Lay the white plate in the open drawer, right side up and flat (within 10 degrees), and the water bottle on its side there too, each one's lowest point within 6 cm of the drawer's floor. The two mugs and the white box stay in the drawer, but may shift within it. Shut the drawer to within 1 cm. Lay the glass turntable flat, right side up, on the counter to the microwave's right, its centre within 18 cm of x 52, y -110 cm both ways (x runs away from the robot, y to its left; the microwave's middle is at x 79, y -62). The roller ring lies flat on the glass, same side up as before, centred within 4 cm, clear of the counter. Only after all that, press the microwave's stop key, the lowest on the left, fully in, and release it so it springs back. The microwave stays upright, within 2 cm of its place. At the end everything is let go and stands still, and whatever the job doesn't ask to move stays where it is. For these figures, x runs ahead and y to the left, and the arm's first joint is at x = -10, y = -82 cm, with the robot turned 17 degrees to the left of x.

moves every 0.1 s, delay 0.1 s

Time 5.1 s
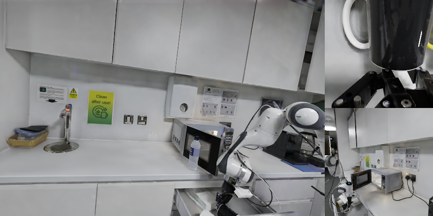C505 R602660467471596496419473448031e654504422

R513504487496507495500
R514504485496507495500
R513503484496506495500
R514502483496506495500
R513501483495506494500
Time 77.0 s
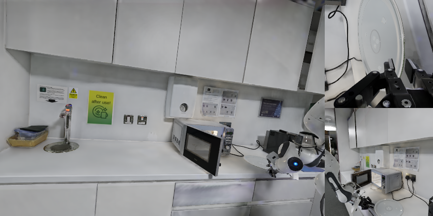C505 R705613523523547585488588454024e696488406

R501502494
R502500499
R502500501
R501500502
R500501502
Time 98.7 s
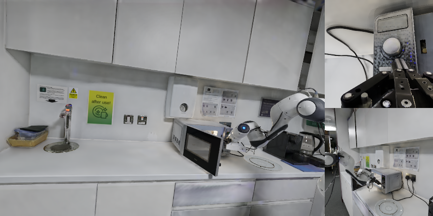C505 R646590571512556582401500514002e686497433

R498503505
R498503505
R498503505
R501502494
R503502483
R507495468499500500523
R511487452499500500523
R515475439500500500540
R519465430501501500540
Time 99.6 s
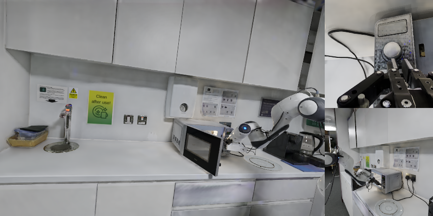C505 R646590568511557581401500513014e686496432

R520465432501501500540
R519470436500502500540
R516481451499502499540
R513491464499502499539
R510498474499501499530
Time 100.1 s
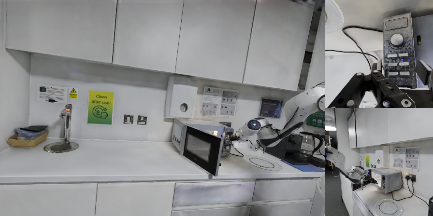C505 R650579552510556582401499513062e690490414

R508502480499501499521
R507502483499501499512
R506501485
R506499487
R504497490
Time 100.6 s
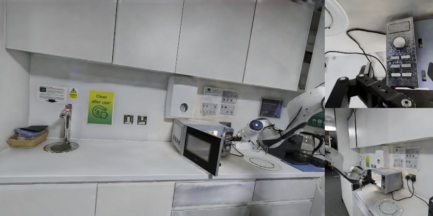C505 R651580549511557582401499513088e690489410

R502497494
R501498497
hold
R500501502
R500501503
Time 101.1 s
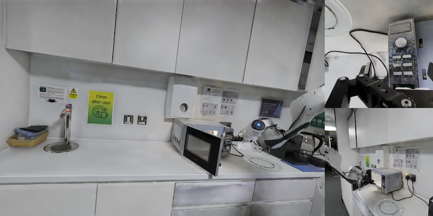C505 R652579546511557582401500514088e691488407

R499501503
R499501503
R499501503
R499501503
R499501503
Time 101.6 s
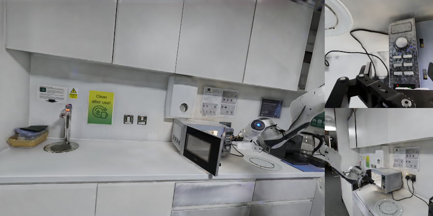C505 R652579546512556582401500514088e691488407

R499501503
R498501503
R498501503
R499500503
R499500502
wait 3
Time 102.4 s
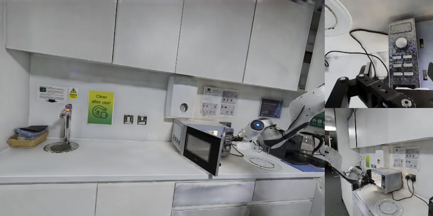C505 R652579547512557582401500514088e691488408

hold
hold
hold
hold
hold
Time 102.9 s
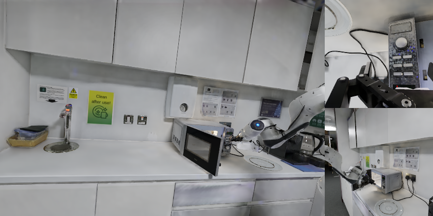C505 R652579547512557582401500514088e691488408

done
